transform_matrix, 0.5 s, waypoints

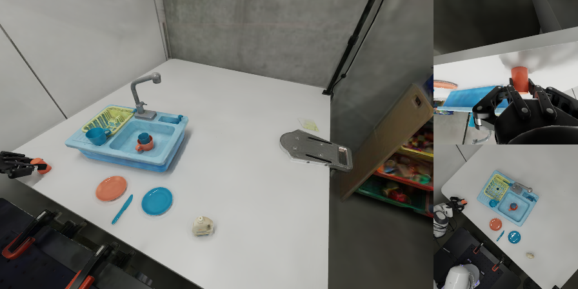R 336 401 32, 69 -19 -70, 27 96 1, 37. Camera 203 -357 563, 65 27 -71, 40 -92 1
matrix: -0.668 0.274 0.692 0.336 0.194 0.962 -0.193 0.401 -0.718 0.005 -0.696 0.032; gripper: 0.037

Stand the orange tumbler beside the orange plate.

matrix: -0.764 0.258 0.592 0.333 0.186 0.966 -0.181 0.405 -0.618 -0.028 -0.786 0.048; gripper: 0.000
